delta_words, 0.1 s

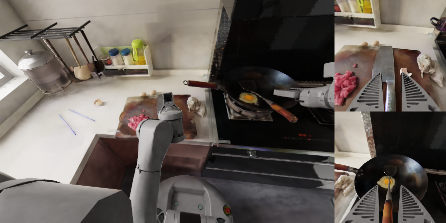R 440 404 410, -3 61 79, 100 0 4, 53. L -37 548 466, -7 67 74, 99 -1 10, 49. Base. Head 9 50. Camera 663, -7 76 64, 100 9 0

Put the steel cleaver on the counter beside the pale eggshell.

R open 2 L right 1 down 15 near 1 tipaway 0 close 1 B500500500 E500499
